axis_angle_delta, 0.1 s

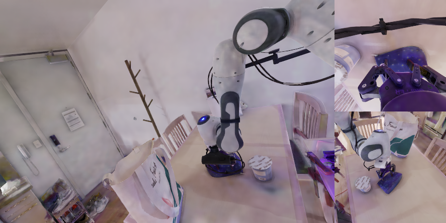R 507 -132 30, -1 -18 -98, 100 2 -1, 71. Camera 266 519 620, 56 -79 -24, -81 -46 -37

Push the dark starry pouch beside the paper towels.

position: 1.6 -4.7 0.5; rotation: 0.32 -0.48 -0.81 1.8; gripper: 7.1
